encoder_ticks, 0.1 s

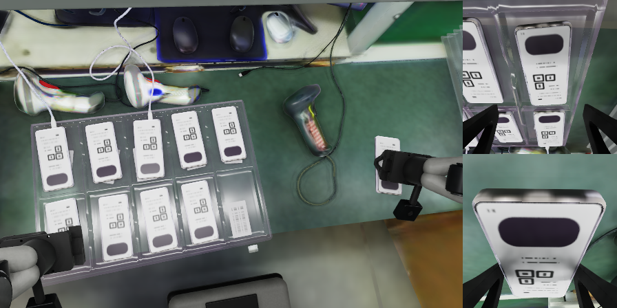R joints -62 53 -73 -74 -67 -35 -28, 500 -339 88, 34 -9 -94, 24 97 -1, 62. L joints -52 69 -60 -85 -90 -49 -9, 432 395 92, 27 0 -96, -2 100 0, 79. Camera 400 165 772, 23 -18 -96, -15 -98 15
1339,2653,1213,1209,1284,1646,1735,62,1461,2828,1362,1082,1029,1496,1945,79

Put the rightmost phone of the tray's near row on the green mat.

1365,2642,1233,1265,1240,1636,1783,21,1462,2829,1361,1079,1029,1500,1945,79
